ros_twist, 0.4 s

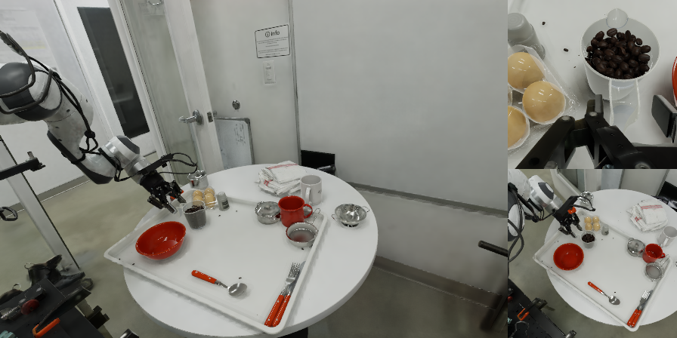R 596 209 83, 10 -69 -71, -98 -17 3, 48. Camera 136 -516 578, 72 54 -43, 54 -83 -14

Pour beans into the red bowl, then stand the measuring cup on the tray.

twist: {linear: {x: -0.004, y: 0.000, z: 0.001}, angular: {x: 0.00, y: 0.01, z: 0.00}}
gripper: {position: 0.000}
